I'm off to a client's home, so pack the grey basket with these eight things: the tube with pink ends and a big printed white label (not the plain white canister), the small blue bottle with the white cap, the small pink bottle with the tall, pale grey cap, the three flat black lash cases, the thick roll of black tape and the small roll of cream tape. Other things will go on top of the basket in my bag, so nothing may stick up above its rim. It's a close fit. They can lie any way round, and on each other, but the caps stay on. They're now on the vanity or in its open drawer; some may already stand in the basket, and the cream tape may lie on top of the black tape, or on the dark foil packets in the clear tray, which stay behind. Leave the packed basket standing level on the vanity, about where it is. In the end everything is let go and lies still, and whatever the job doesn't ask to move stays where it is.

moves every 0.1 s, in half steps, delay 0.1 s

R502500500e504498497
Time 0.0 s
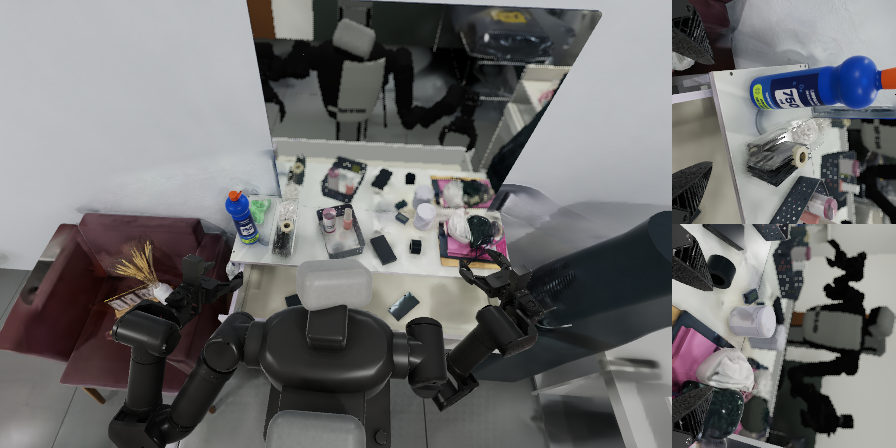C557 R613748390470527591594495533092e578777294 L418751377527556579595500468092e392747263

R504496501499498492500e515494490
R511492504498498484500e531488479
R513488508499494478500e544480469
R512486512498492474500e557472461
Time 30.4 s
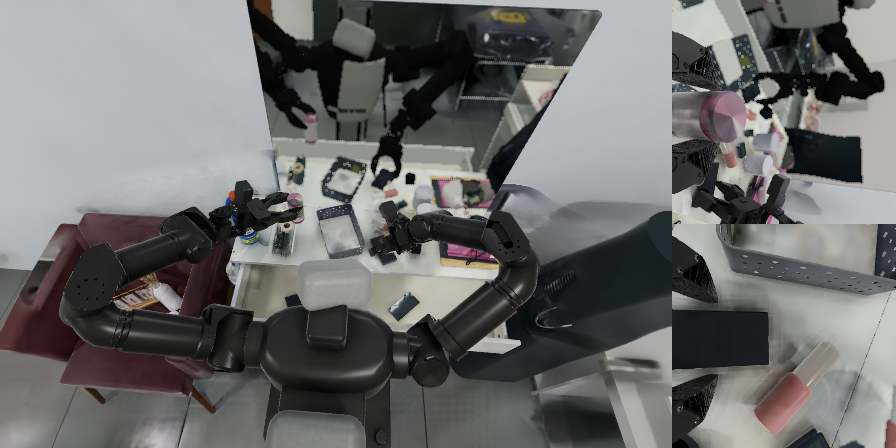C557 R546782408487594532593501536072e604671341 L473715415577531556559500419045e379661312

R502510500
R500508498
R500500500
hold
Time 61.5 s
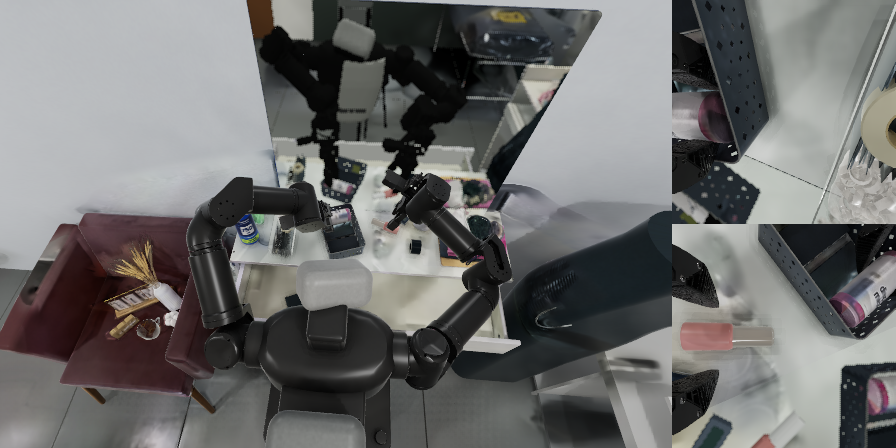C557 R553769432469594514541500591064e604717352 L497773437519586547476458587045e429668370

L498508500e487518508
L502504500
hold
hold
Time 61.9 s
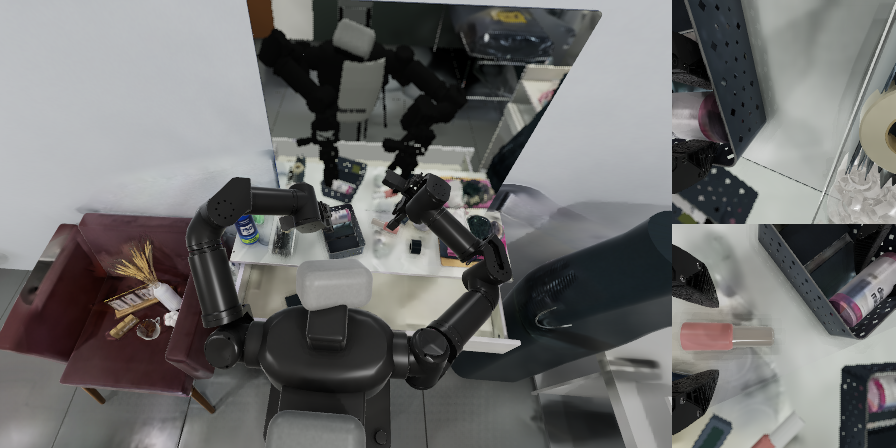C557 R553769432469594514541500591064e604717352 L497774437519586547476457587045e428670370

hold
L500502500500500500514
L500502500500500500507
hold
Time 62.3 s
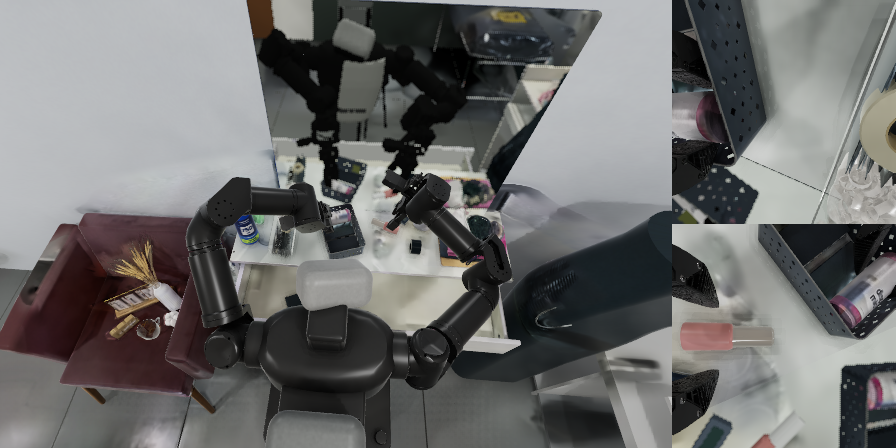C557 R553769432469594514541500591064e604717352 L497774437519586547476457587052e428670371

hold
hold
hold
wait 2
L497458490
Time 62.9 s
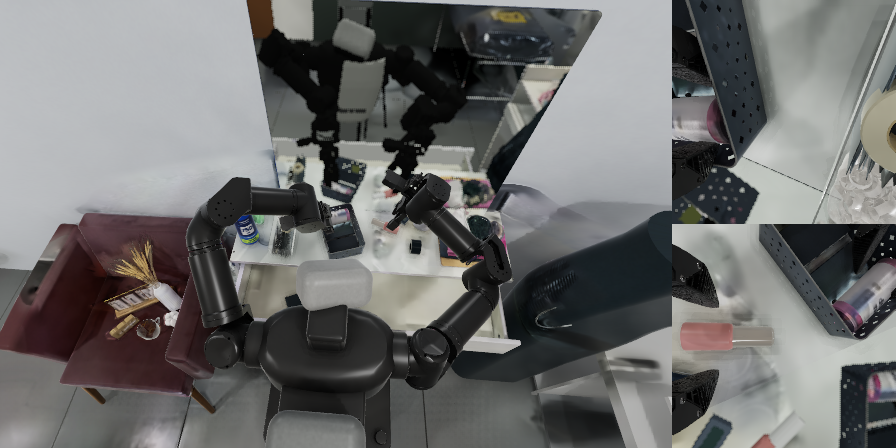C557 R553769432469594514541500591064e604717352 L497774437519586547476457587052e428668369

L491414481
L501380494
L506376501
L505422505
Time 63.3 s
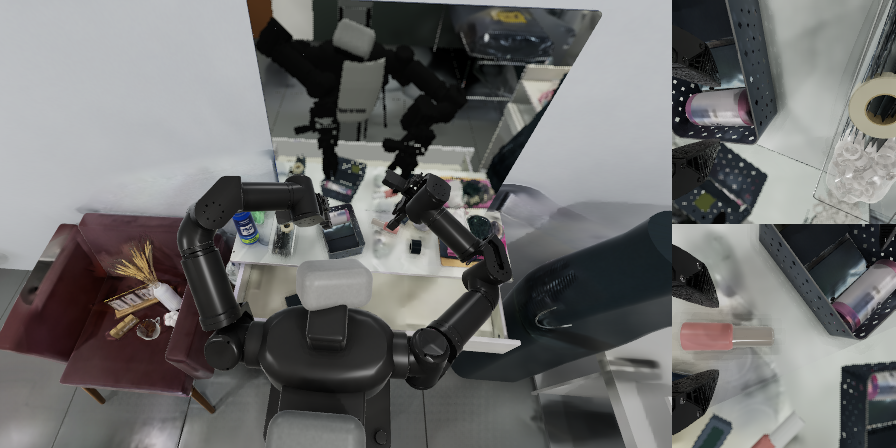C557 R553769432469594514541500591064e604717352 L495756434518587546476459588052e426662365

L505466507
L500496500
hold
L500496502
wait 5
L502500498e498500500
L501502492498498498500e498498498
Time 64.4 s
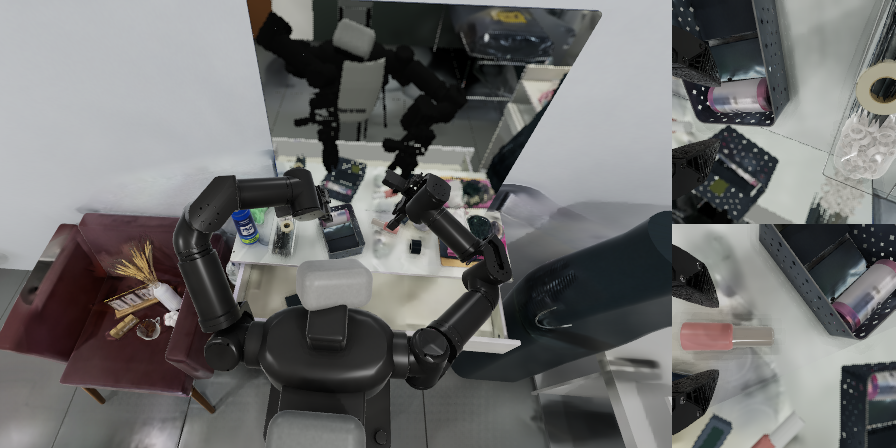C557 R553769432469594514541500591064e604717352 L496752435519586547476457587052e426659362

L503508481493498495500e495498497
L502512473489496494500e493496495
L501516464487494492500e493496493
L504516457484492490500e491494491
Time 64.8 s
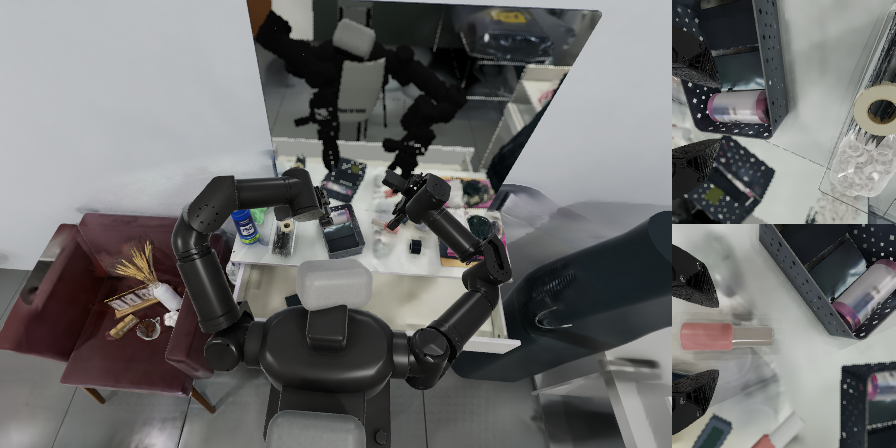C557 R553769432469594514541500591064e604717352 L497754429522588542471465589052e425658361

L503518451482490489500e489494492
L504518449482490487500e486492490
L503516443479486485500e486492488
L507514438475484484500e484490486
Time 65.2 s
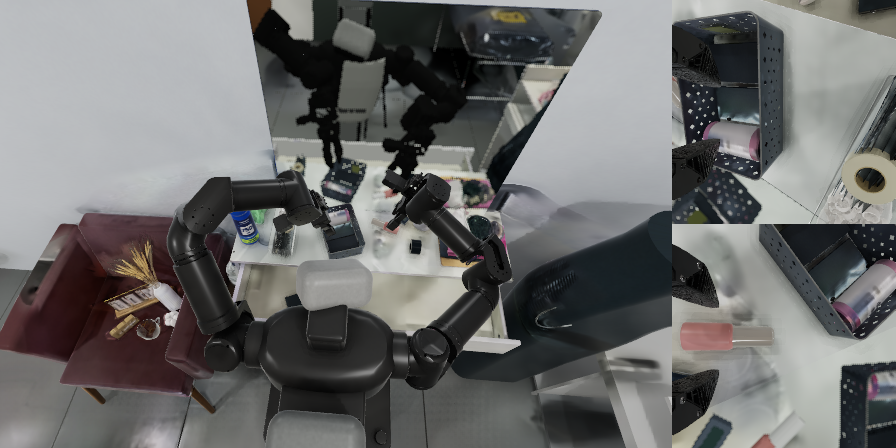C557 R553769432469594514541500591064e604717352 L498757418528591530461482590052e422657359

L509510438475482482500e484490486
L511506438473478480500e481490485
L511502438473476480500e481490483
L516496443472474478500e481490483
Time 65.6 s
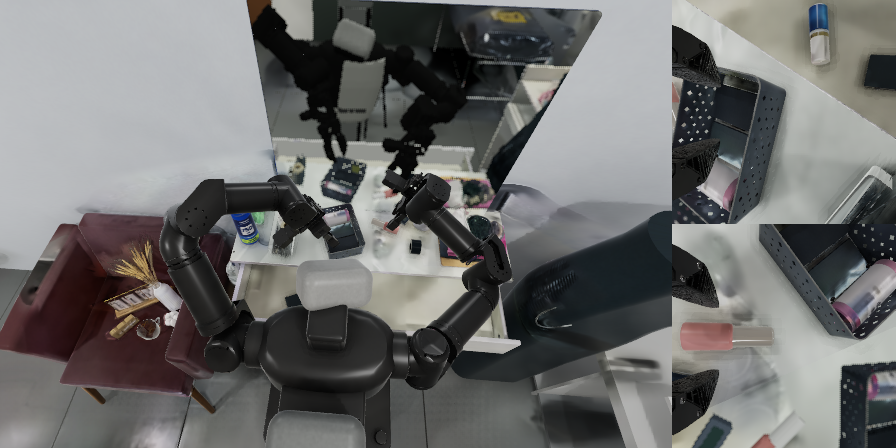C557 R553769432469594514541500591064e604717352 L501758405538591517446507584052e419655356

L516492447472470478500e479490481
L515486453472466476500e477490479
L514482459470464476500e476490477
L514480470470460476500e476492477
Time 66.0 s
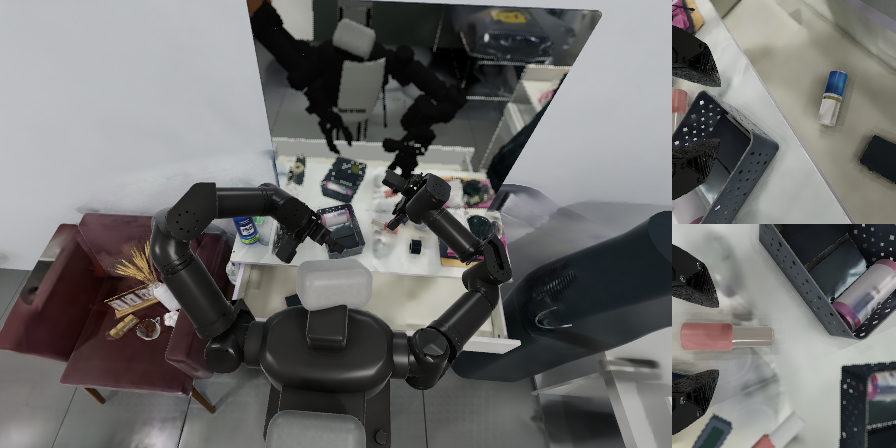C557 R553769432469594514541500591064e604717352 L506755395551585509431535564052e414653352

L513476480472458476500e476492477
L506476489470454476500e476492475
L502478498470452476500e476494475
L495480507470450478500e474496476
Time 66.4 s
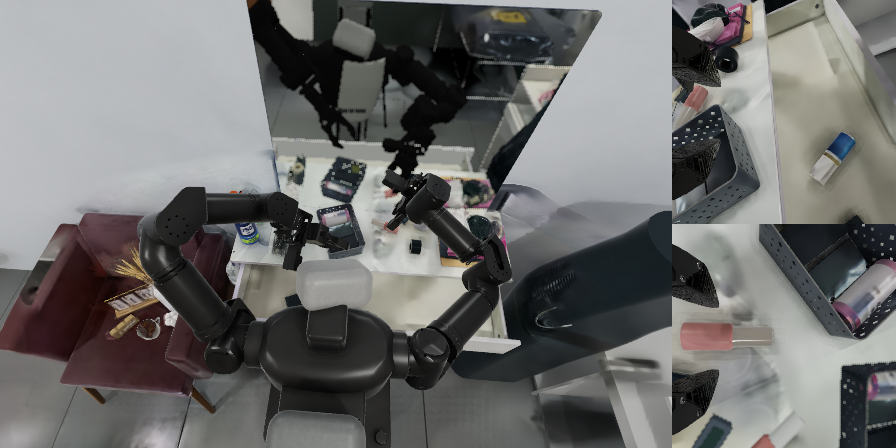C557 R553769432469594514541500591064e604717352 L509749393564576511424559529052e409651347

L487484510471450480500e474496474
L478488517471448482500e476496473
L470494519469446482500e476496473
L463500520469446484500e476498473
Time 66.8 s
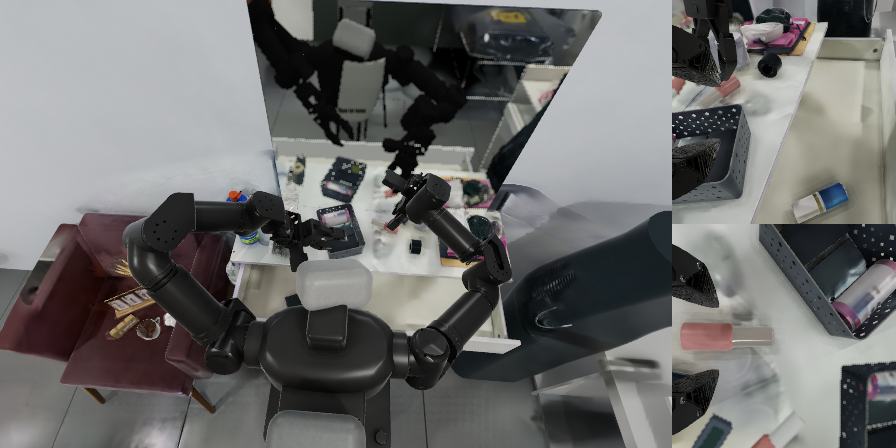C557 R553769432469594514541500591064e604717352 L505745397569570520432572485052e405650342

L454508517469446484500e476500473
L449516512468448487500e476500473
L444524506466448489500e476502475
L441530501466448491500e478502475
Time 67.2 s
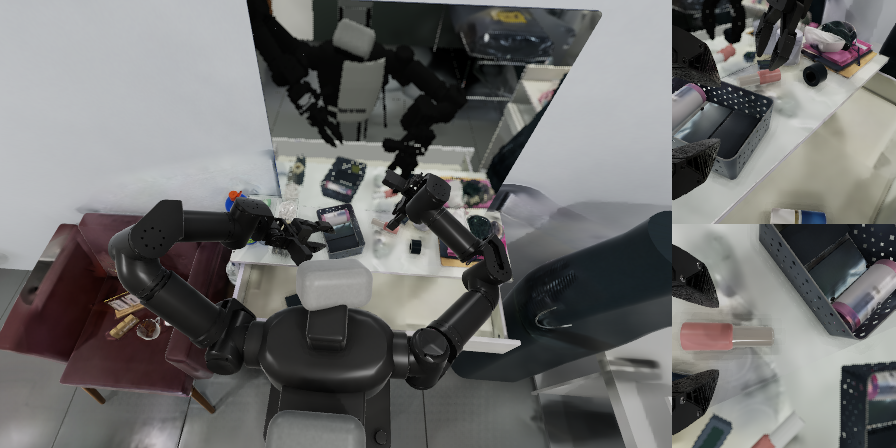C557 R553769432469594514541500591064e604717352 L495748401566569531454569444052e400650337

L440534491467450493500e478504475
L440538481465454493500e478504477
L443540472465456493500e481504479
L444544466465458495500e481506479
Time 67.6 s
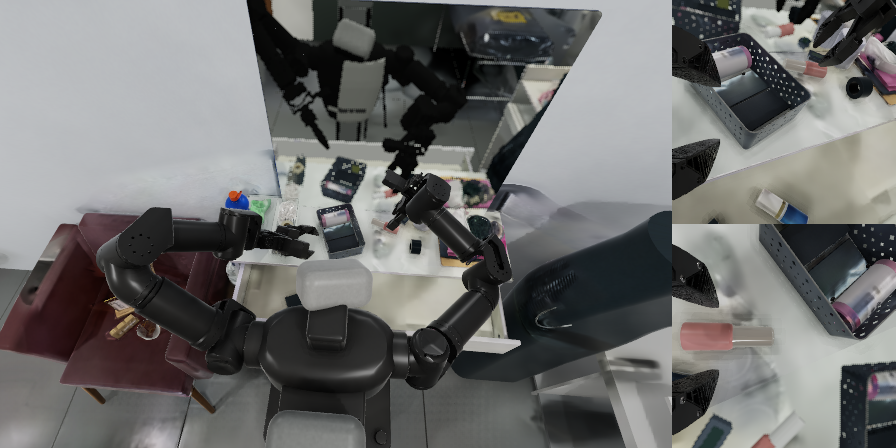C557 R553769432469594514541500591064e604717352 L483755398557574535483553417052e396651332

L451544457467462495500e483506480
L456542450467464495500e483506480
L461540445467468497500e485506482
L467536442469472497500e485506484
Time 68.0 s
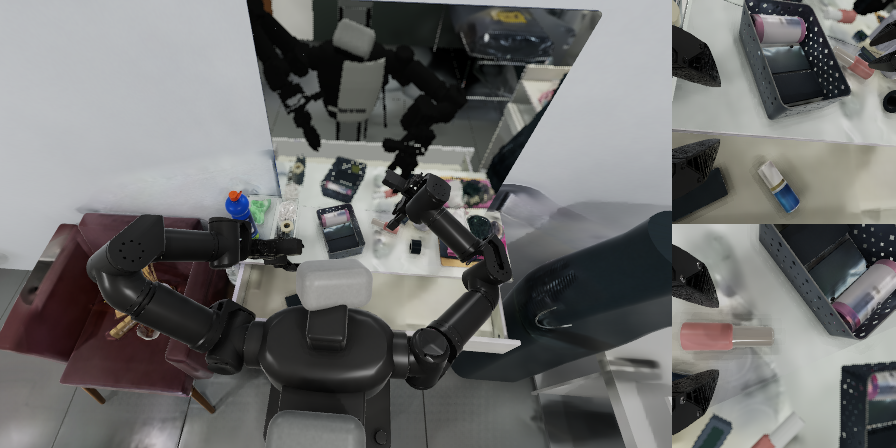C557 R553769432469594514541500591064e604717352 L473764389551580531509531405052e392652328

L473532441471474496500e487506484
L477530443471476498500e488506488
L484524446475480498500e490506489
L489520451479484497500e490504489
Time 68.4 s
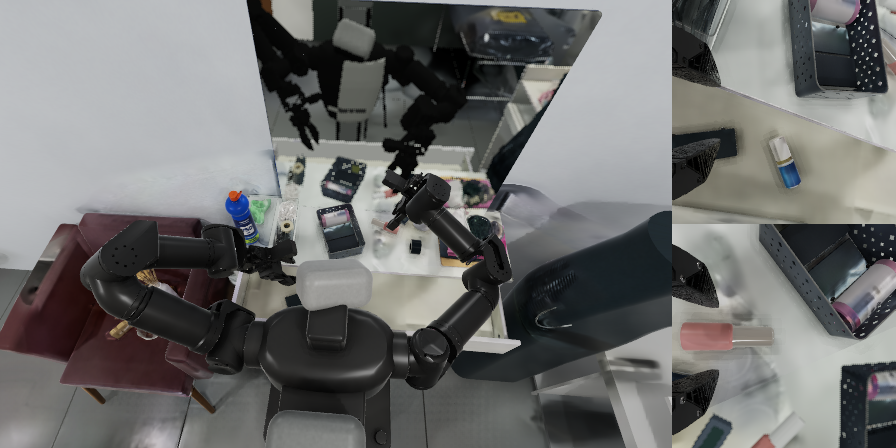C557 R553769432469594514541500591064e604717352 L468770378548585524527512404052e390653326

L489518455482486499500e493504491
L493512465484490498500e495504493
L496508472490494500500e495502495
L498506484494496499500e497502496
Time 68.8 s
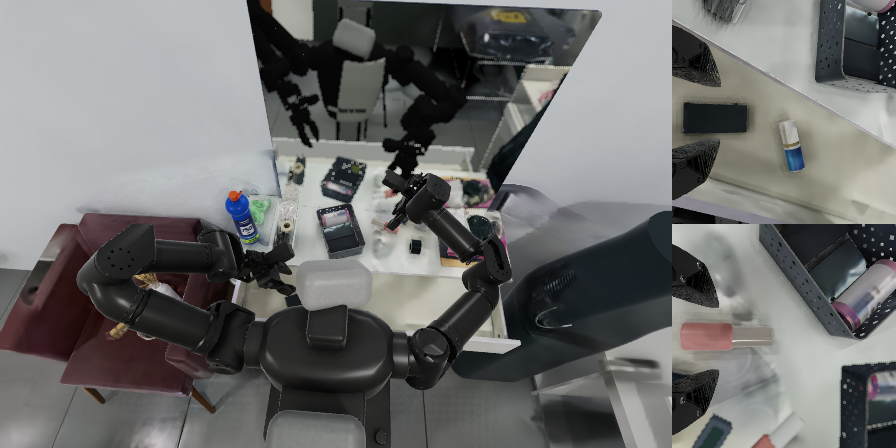C557 R553769432469594514541500591064e604717352 L467772372547586519535502406052e389654324

L500504490e498500500
L501500494
L501500496
L501500496
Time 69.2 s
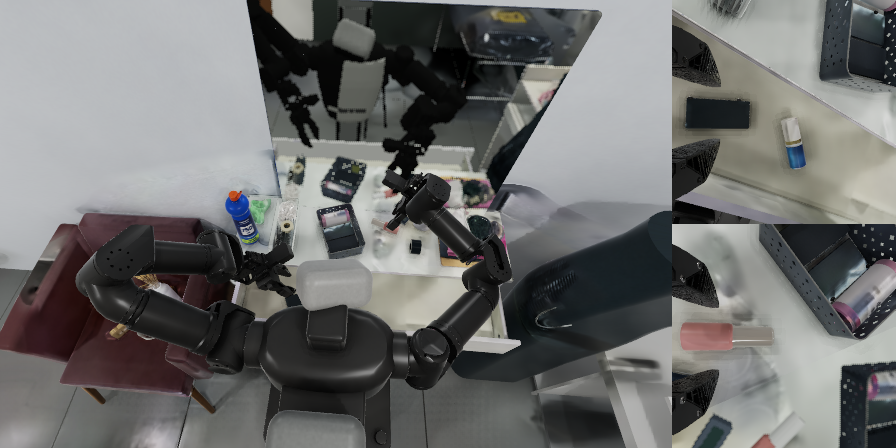C557 R553769432469594514541500591064e604717352 L466772371547586518535500406052e388654324

L501502496
hold
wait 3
L500504502e505498507
L498518510500498502500e510500525
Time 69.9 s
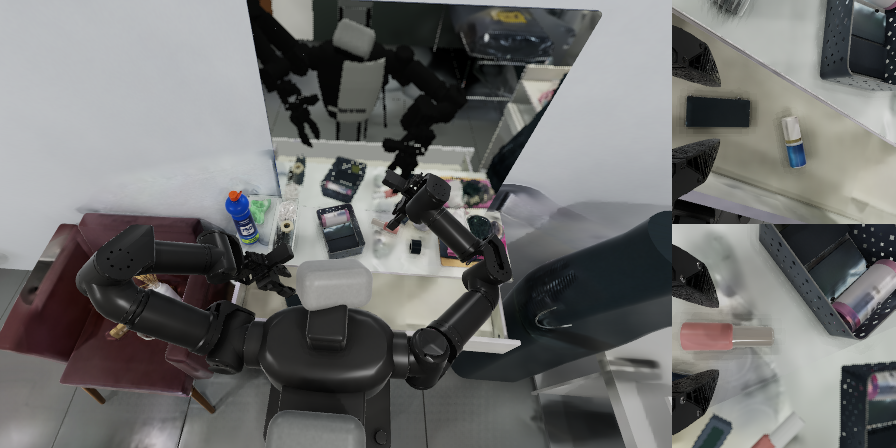C557 R553769432469594514541500591064e604717352 L467773370547586517535499406052e389654326

L495536521e517504548
L496554527503500504500e527510569
L493570523e533518584
L498584512501500504500e537530594
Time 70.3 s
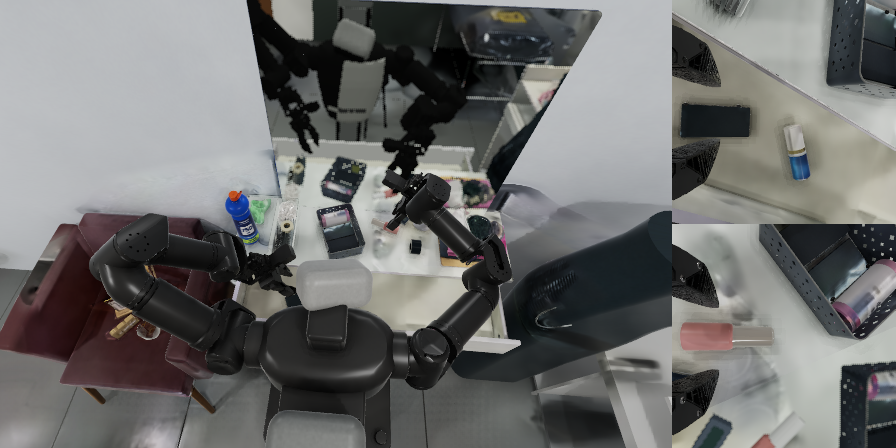C557 R553769432469594514541500591064e604717352 L467784376546587520536503407052e395658340

L501592504499502504500e539542597
L508590489e538552593
L509584482496504499500e537558583
L512574474495504497500e533558568
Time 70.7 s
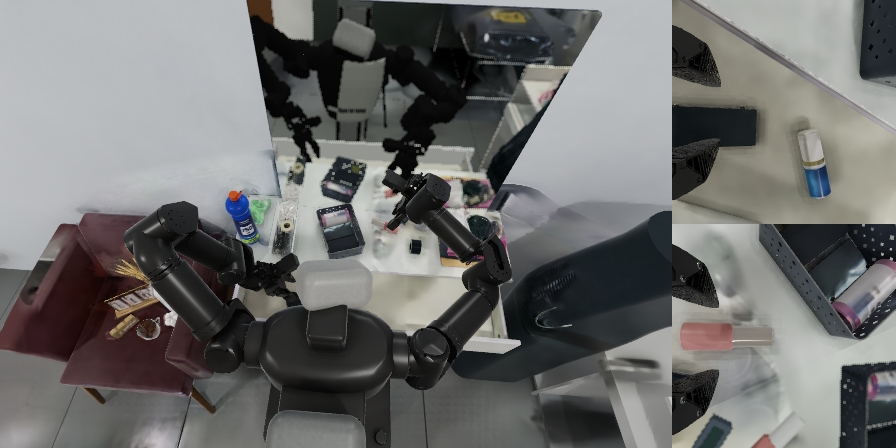C557 R553769432469594514541500591064e604717352 L469799374546587518534502406052e401665354

L507560479e524550551
L504538483498502500500e515532530
L503514495e506512511
L500504502
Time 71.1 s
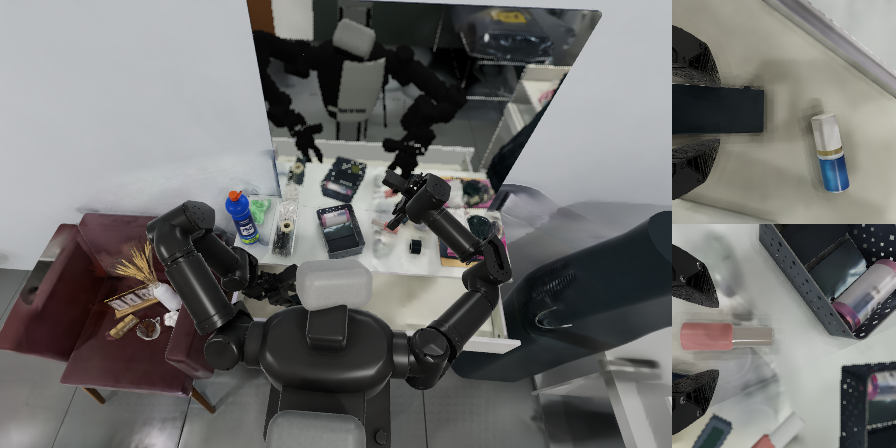C557 R553769432469594514541500591064e604717352 L470807371547587516533500406052e404672362

L499500504
L499500504
L499500504
L499500504
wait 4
L500504502500500500521
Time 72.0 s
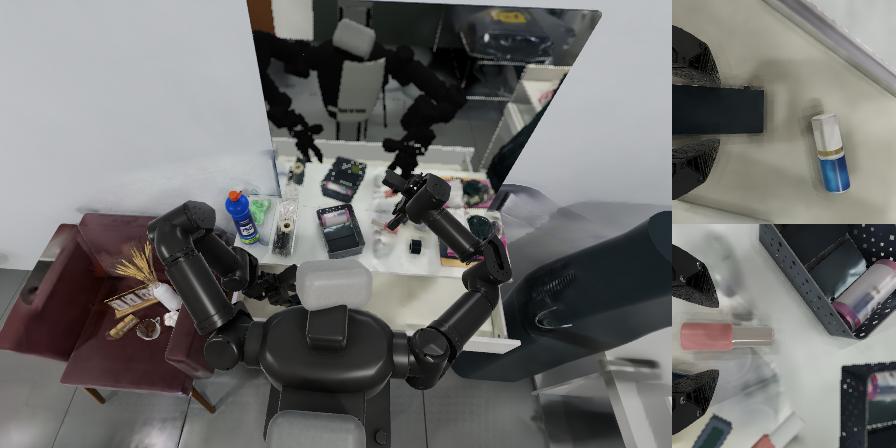C557 R553769432469594514541500591064e604717352 L470808371547587517533500406052e405673363

L503506504500500500521
L504508501500500500516
L504508501500500500506
L502510502
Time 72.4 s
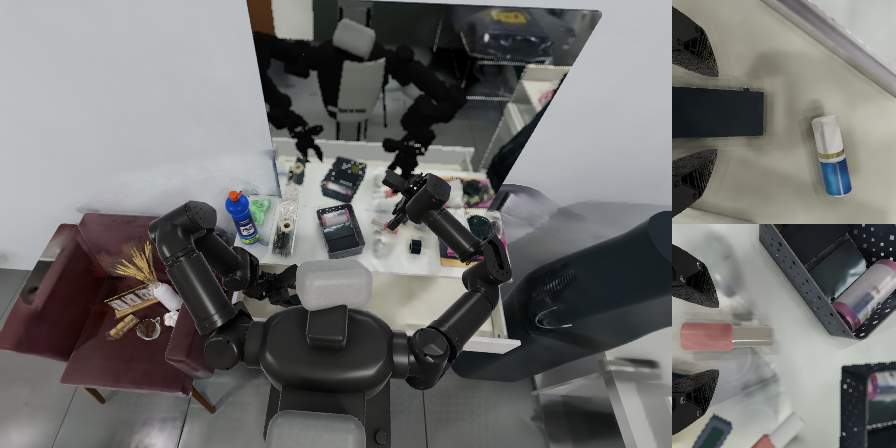C557 R553769432469594514541500591064e604717352 L470809372547587517533501406072e405674364

L504510501
L504508499
L504508499
L502508500
